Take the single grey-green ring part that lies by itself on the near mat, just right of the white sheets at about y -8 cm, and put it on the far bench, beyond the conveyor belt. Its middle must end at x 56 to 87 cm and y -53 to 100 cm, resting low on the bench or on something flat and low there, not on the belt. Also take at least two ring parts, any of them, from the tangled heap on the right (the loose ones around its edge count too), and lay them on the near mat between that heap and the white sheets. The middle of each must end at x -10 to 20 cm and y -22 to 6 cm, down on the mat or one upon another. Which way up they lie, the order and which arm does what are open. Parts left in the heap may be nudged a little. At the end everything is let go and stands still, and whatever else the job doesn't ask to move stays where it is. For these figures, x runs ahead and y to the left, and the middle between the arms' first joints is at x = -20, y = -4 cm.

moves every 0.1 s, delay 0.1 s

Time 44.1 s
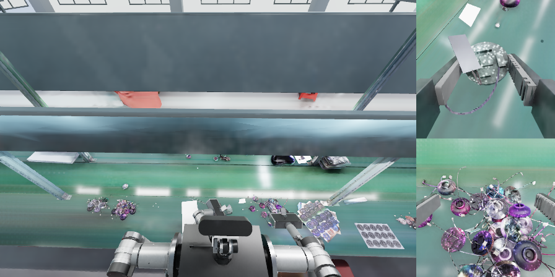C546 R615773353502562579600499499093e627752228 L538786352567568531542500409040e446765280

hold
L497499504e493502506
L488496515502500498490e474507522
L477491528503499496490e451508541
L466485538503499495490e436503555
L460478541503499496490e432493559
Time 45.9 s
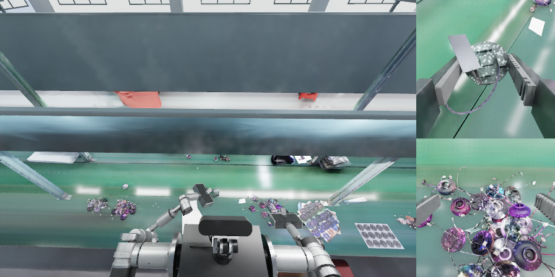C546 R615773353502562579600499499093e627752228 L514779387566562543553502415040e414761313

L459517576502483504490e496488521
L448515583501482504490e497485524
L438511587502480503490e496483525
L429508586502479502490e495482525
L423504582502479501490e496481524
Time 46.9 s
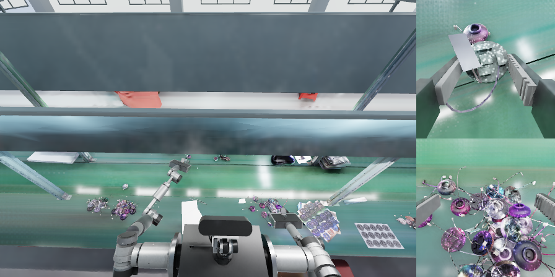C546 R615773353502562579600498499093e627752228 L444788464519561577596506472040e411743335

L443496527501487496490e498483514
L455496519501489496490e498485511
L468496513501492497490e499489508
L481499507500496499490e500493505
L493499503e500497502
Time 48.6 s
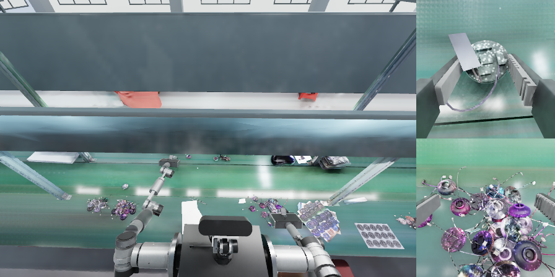C546 R615773353502562579600498499093e627752228 L422795474508559580599500490040e412736341

L500505500
L500505500
L500505500
L500503500
L500501501500500500515
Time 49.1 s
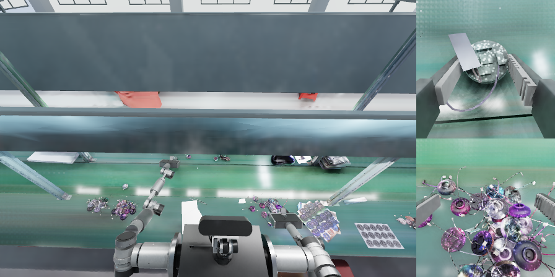C546 R615773353502562579600498499093e627752228 L422797474508559580599500490040e413735342

L501500501500500500515
L501499500500500500509
hold
hold
hold
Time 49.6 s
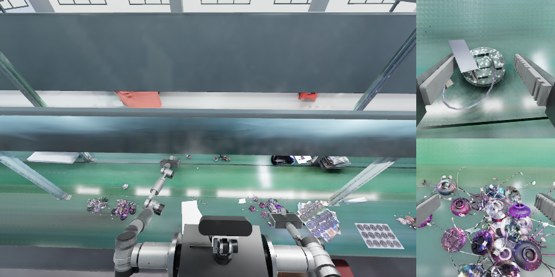C546 R615773353502562579600498499093e627752228 L422797474508559580599500489054e413735342

L500494500500500500516
L500488500500500500516
L500486500500500500508
L500488500
L499495499
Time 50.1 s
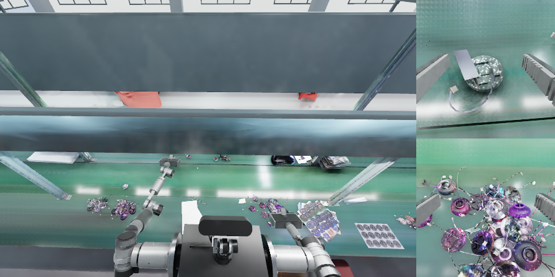C546 R615773353502562579600498499093e627752228 L422791474508559580599500490070e412736341

L500499500
hold
hold
hold
hold
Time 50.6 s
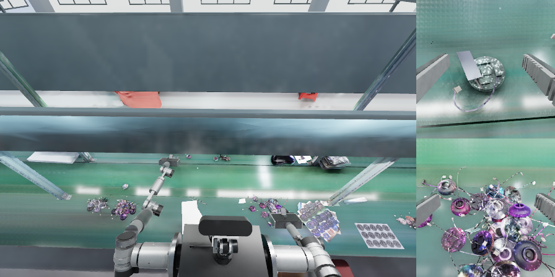C546 R615773353502562579600498499093e627752228 L422792474508559580600500490070e411737340

L500496499e498503498
L499487496e495507494
L499477491e491510490
L498473486e489512488
L498474485e490510489
L498484488e494506493
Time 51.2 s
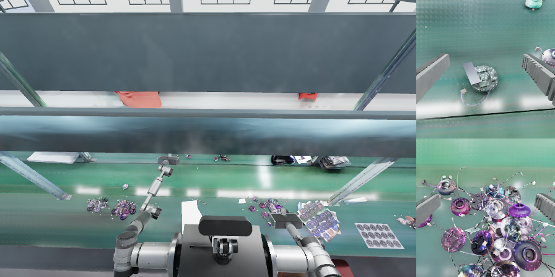C546 R615773353502562579600498499093e627752228 L422780470508559581599500490070e408740337

L499494495e498502498
hold
hold
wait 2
R497502501499500500500e500502503
R490509503497498502500e498509513
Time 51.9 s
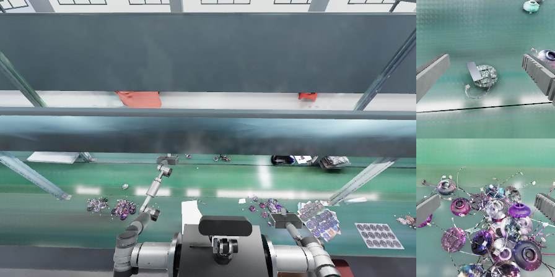C546 R614773353502562578600498499093e627754231 L422778468508559580599500490070e406741336

R480517507494495503500e496516525
R470522509491493503500e495523539
R463522511489491503500e494525551
R458520511487489502500e493524560
R457516509487487500500e492520565
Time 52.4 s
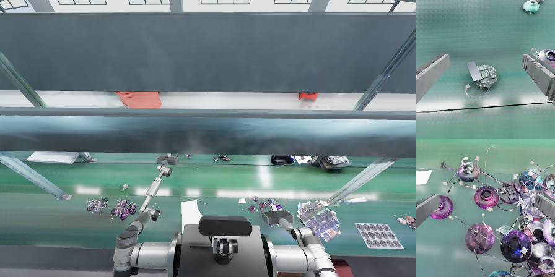C546 R598784357488575565599505513093e625762250 L422778468508559580599500490070e406741336

R461511508488485497500e493513566
R468506506488485495500e493507565
R475501504490486494500e494502561
R483498502492489493500e495498551
R490497501494492494500e496496539
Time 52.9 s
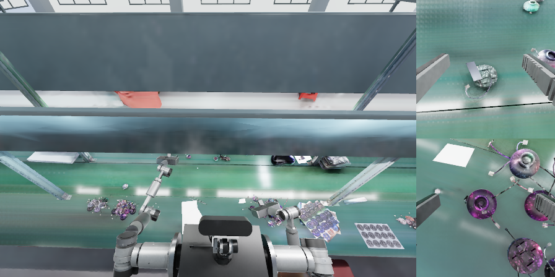C546 R583788360481588544593502536093e623767278 L422778468508559580599500490070e406741336

R495498502496495496500e497497524
R499499501498498498500e499498510
hold
hold
hold
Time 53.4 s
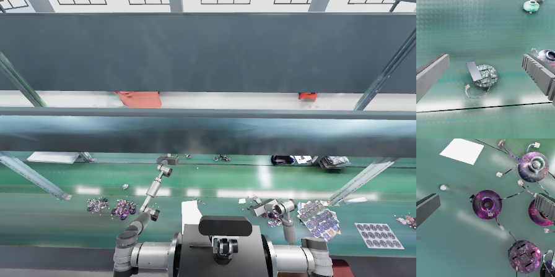C546 R582787360483590540592500540093e622766287 L422778468508559580599500490070e406741336

hold
R500506500500500500464
R500512500500500500464
R500515500500500500474
R500514500500500500487
R500510499500500500495
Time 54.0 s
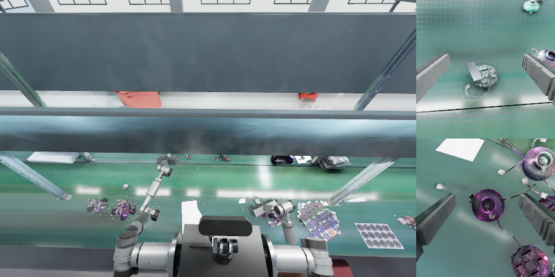C546 R582792360483590540592500540060e623766283 L422778468508559580599500490070e406741336

R500510499
R500512500
R501512500
R501509500
R500507500
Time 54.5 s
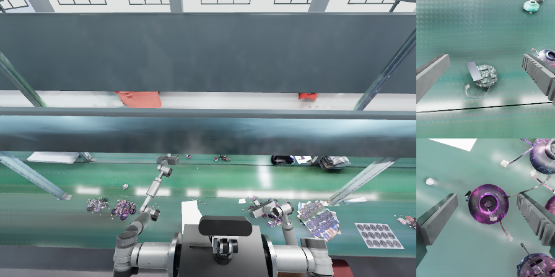C546 R582797360482590540592500540058e623767279 L422778468508559580599500490070e406741336

R500504500500500500470
R500501500500500500470
R500500500500500500480
R500500500500500500489
R500500500500500500489
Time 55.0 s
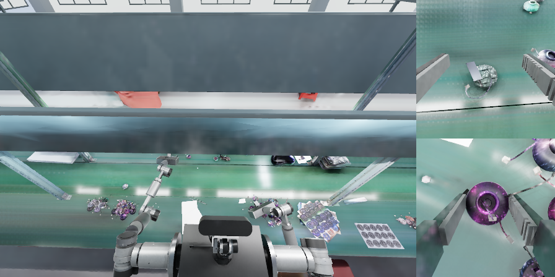C546 R582799360483590540592500540040e624767279 L422778468508559580599500490070e406741336

R500500500500500500489
R500494500
R500488500
R500486500
R500486500
R500486500
R500485500
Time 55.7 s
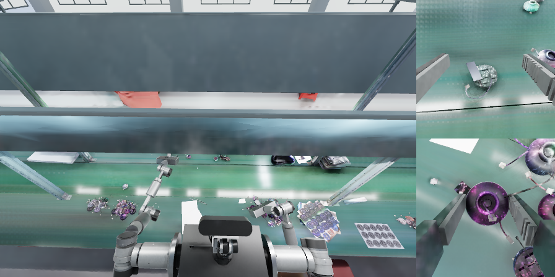C546 R582793360483590539591500540040e623766283 L422778468508559580599500490070e406741336

R500488501
R499494501
R500499500
hold
hold
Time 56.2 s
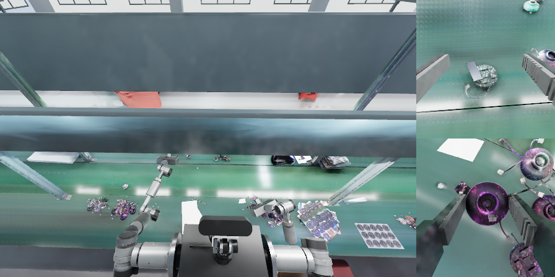C546 R582790360483590539591500540040e619766288 L422778468508559580599500490070e406741336

R474502502500494501490e489501507
R419506504500479503490e463501523
R380504500501468502490e444498533
R400499496502474500490e452495528
R455497498502488500490e478497513
R492499500
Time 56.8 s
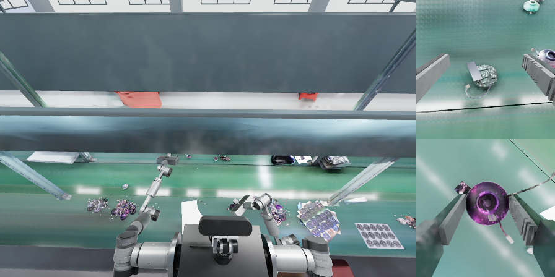C546 R542791361468589532570500571040e605765296 L422778468508559580599500490070e406741336

hold
hold
hold
R500506500
R500512500
R500515500
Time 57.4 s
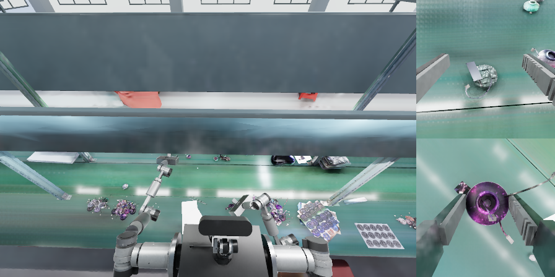C546 R542793361468589532571500571040e605766296 L422778468508559580599500490070e406741336

R500514500
R500511499
R500507499
R500506500
R500504500500500500515
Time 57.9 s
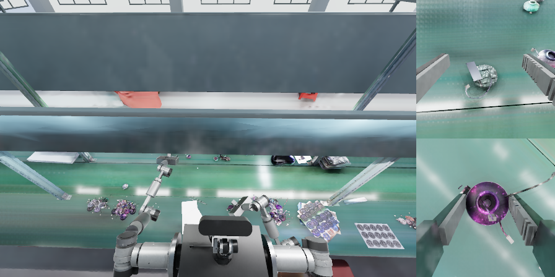C546 R542797361468589532571500571040e606766293 L422778468508559580599500490070e406741336

R501501500500501500515
R500500500500500500509
hold
hold
hold
R500494500500500500516
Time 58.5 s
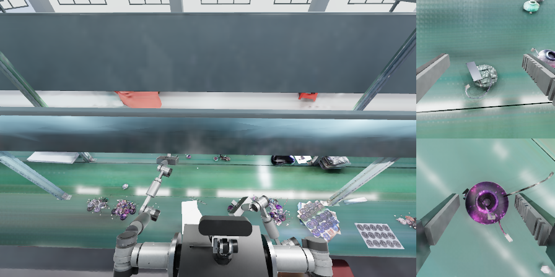C546 R542798361468589532571500571054e606766293 L422778468508559580599500490070e406741336

R500488501500500500516
R501486501500500500508
R500485500
R500485500
R499485500
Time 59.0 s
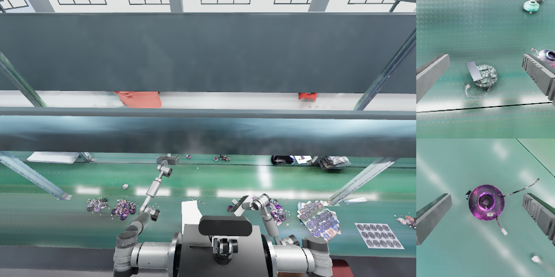C546 R542792360468589532571500571070e605766296 L422778468508559580599500490070e406741336

R499489500
R500495500
hold
hold
hold
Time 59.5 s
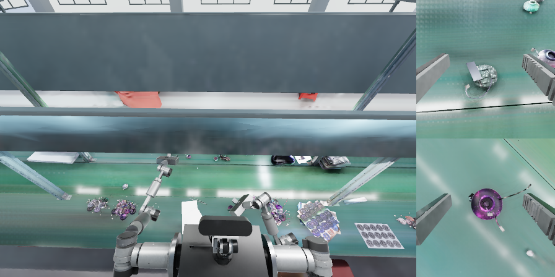C546 R542789360468589532571500571070e605765298 L422778468508559580599500490070e406741336

R513500508500505500500e503500501
R546501526499517499500e514499501
R585501542498529499500e525498501
R607498544499534499500e532497500
R603495534500531499500e531497499
R571495519500521499500e521497499
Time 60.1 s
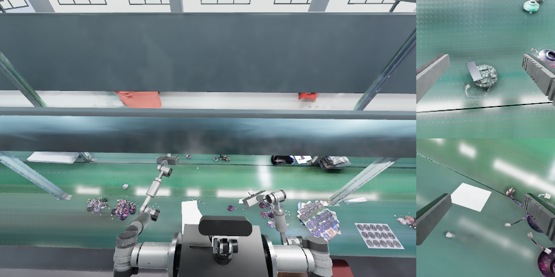C546 R584787378487590542595500531070e614764298 L422778468508559580599500490070e406741336

R529498506500509500500e509499499
R505500500
hold
hold
hold
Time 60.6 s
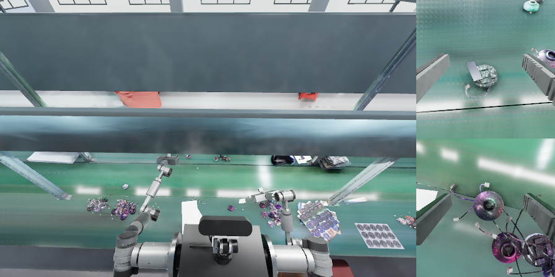C546 R591787379490590542597500523070e618764297 L422778468508559580599500490070e406741336

R501506500500499500486
R501512500500500500486
R501515499500500500493
R501514499
R501509500
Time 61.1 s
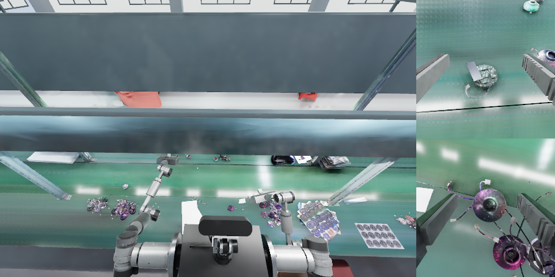C546 R591792379489590543597500523058e618765294 L422778468508559580599500490070e406741336

R500509500
R500512500
R500512499
R500509500
R500507500
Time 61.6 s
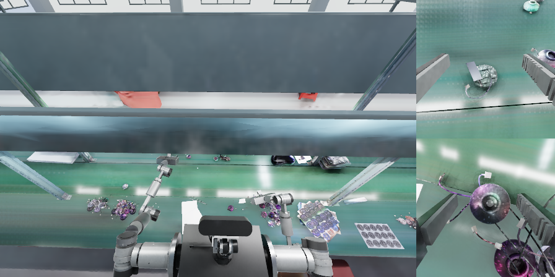C546 R591797379489590543597501524058e619765291 L422778468508559580599500490070e406741336

R501503500500500499471
R500501500500500499471
R500500500500500500480
R500500500500500500489
R501500500500500500489
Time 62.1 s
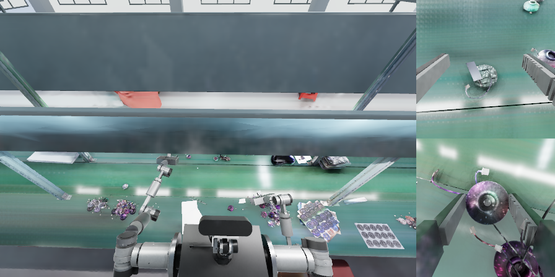C546 R591798379490590542597500524040e619766290 L422778468508559580599500490070e406741336

R500500500500500500489
R500494500
R500488500
R500486500
R500486500
R500485501
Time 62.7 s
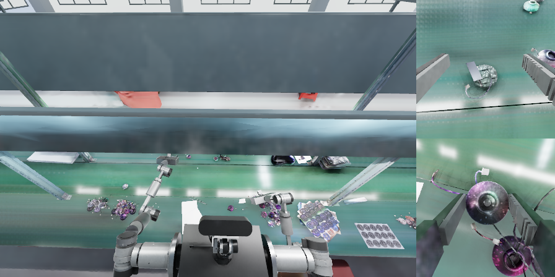C546 R591794378490590542597499524040e619765293 L422778468508559580599500490070e406741336

R500485501
R500489500
R500495500
hold
hold
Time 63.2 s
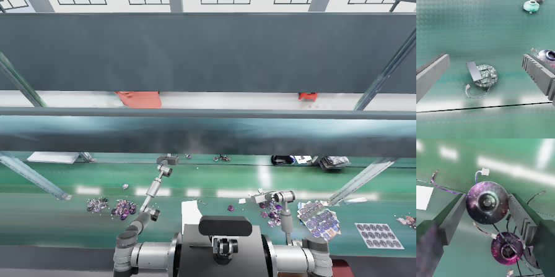C546 R591789378490590542597499524040e618764296 L422778468508559580599500490070e406741336

hold
R484501493500494500490e497501498
R444505471499480499490e488504493
R404507442499465499490e479507487
R390505420499458500490e476508483
R405501417500460501490e478507483
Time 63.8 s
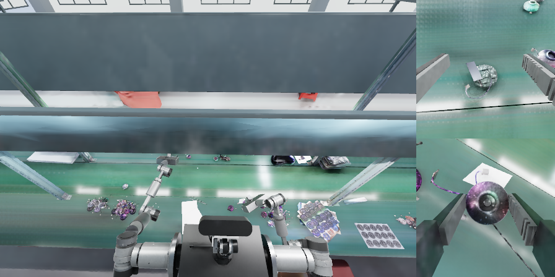C546 R557791358474591534578499563040e612766293 L422778468508559580599500490070e406741336

R440499440500473502490e485504488
R477499475500489501490e494502495
R496500495
hold
hold
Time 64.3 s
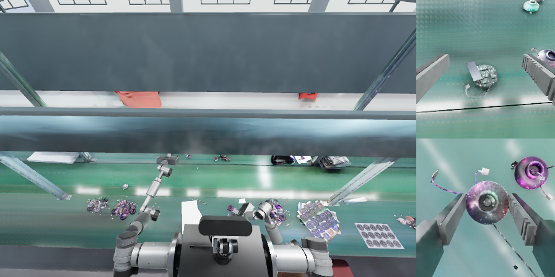C546 R541791343465590526560500580040e607767289 L422778468508559580599500490070e406741336

hold
R500505500
R500510500
R500511500
R500510500
R500509500
R500508499
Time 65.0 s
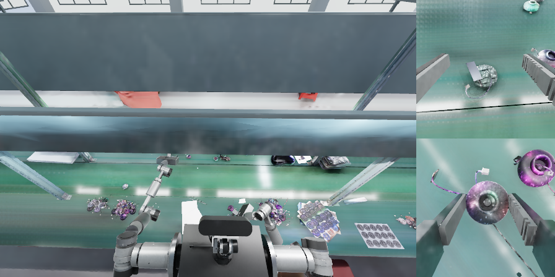C546 R541795343465590526560500580040e609768286 L422778468508559580599500490070e406741336

R500505500
R500505500
R500506500
R500504499
R500501499500500500515
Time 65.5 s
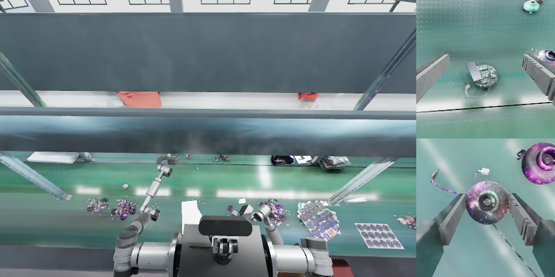C546 R541798343465590526560500580040e610768284 L422778468508559580599500490070e406741336

R501500500500500500515
R501500500500500500509
hold
hold
hold
R500494500500500500516
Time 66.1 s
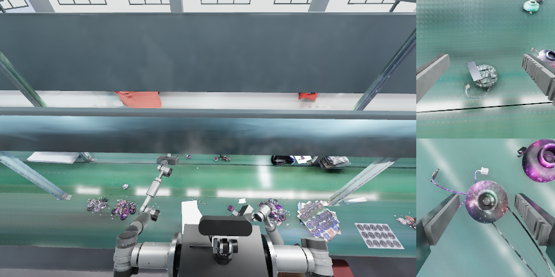C546 R542798343466590526560500580054e610768285 L422778468508559580599500490070e406741336

R500488500500500500516
R499486501500500500508
R499487501
R500493500
hold
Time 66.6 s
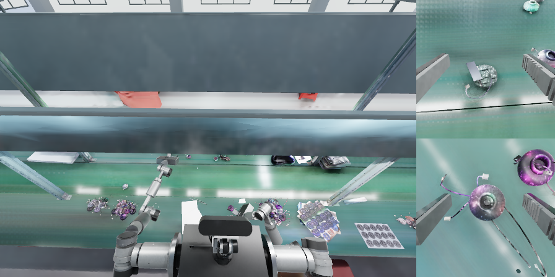C546 R542793343466590526560500580070e608768288 L422778468508559580599500490070e406741336

hold
hold
R501489500500501501500e497499504
R504467498501501503500e492497513
R506453495503500504500e489495520
R506463494503500503500e491495517
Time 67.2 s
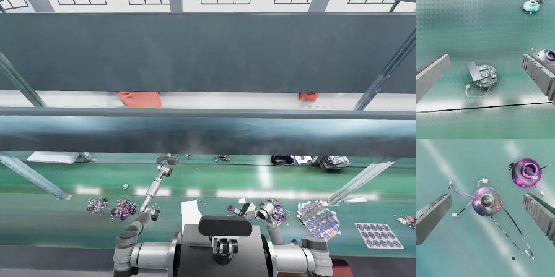C546 R543782342463589528561500579070e606767291 L422778468508559580599500490070e406741336

R504484497e496497508
R501497500
hold
hold
hold
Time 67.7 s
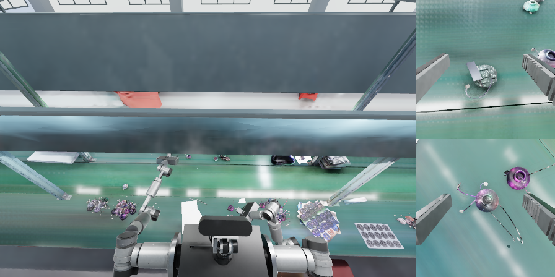C546 R544778341462588529561500579070e605766294 L422778468508559580599500490070e406741336

hold
hold
hold
hold
hold
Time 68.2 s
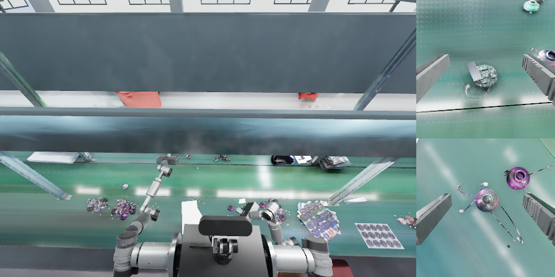C546 R544778341462588529561500579070e605766294 L422778468508559580599500490070e406741336

hold
hold
hold
hold
hold
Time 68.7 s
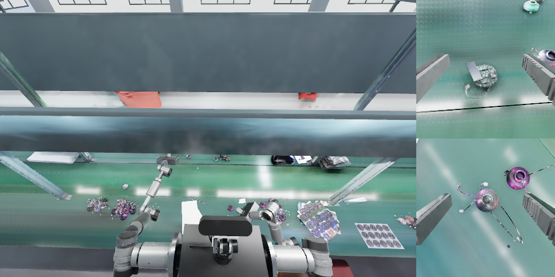C546 R544778341462588529561500579070e605766294 L422778468508559580599500490070e406741336

done
